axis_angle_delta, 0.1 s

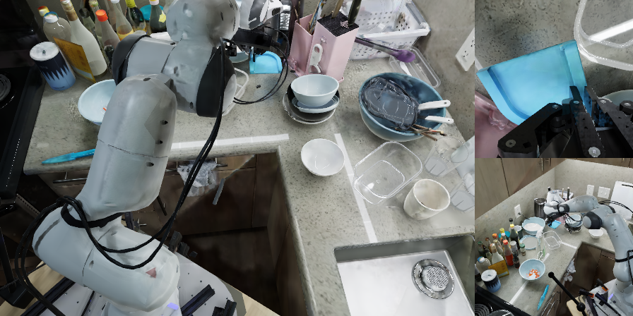R 780 133 106, 11 3 -99, -25 97 0, 12. Camera -38 -272 880, 47 27 -84, 49 -87 0

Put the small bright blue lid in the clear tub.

position: -3.6 1.1 0.0; rotation: -0.01 0.00 1.00 12.5; gripper: 0.0
